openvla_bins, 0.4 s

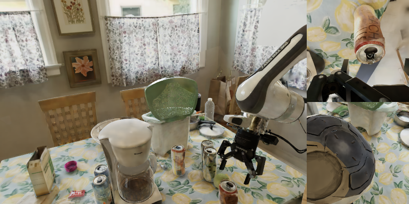R 270 255 669, -31 95 6, 60 24 -77, 88. Camera 679, -6 -93 -36

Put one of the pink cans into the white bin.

129 128 128 128 128 127 255
